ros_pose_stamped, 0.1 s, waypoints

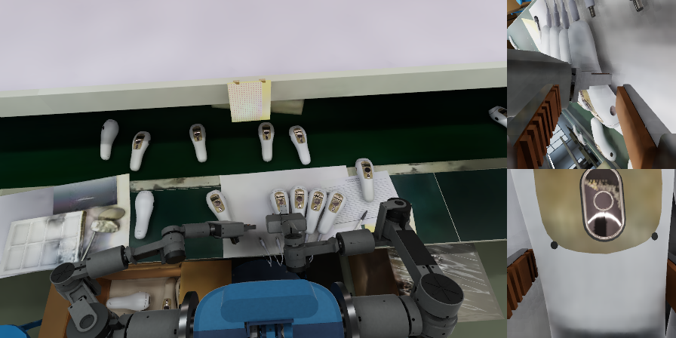R 367 -96 31, 53 1 -85, 1 -100 0, 61. L 310 32 99, 15 -84 -53, 32 55 -77, 30. Camera 22 14 1124, 46 -1 -89, -6 -100 -2
right_pose: {position: {x: 0.3667, y: -0.0964, z: 0.0305}, orientation: {x: -0.962, y: -0.004, z: -0.273, w: 0.002}}
right_gripper: {position: 0.0610}
left_pose: {position: {x: 0.3102, y: 0.0321, z: 0.0988}, orientation: {x: 0.108, y: 0.867, z: -0.464, w: 0.146}}
left_gripper: {position: 0.0299}

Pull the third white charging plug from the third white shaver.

right_pose: {position: {x: 0.3670, y: -0.0959, z: 0.0296}, orientation: {x: -0.962, y: -0.010, z: -0.271, w: 0.004}}
right_gripper: {position: 0.0605}
left_pose: {position: {x: 0.3102, y: 0.0321, z: 0.0988}, orientation: {x: 0.109, y: 0.866, z: -0.465, w: 0.147}}
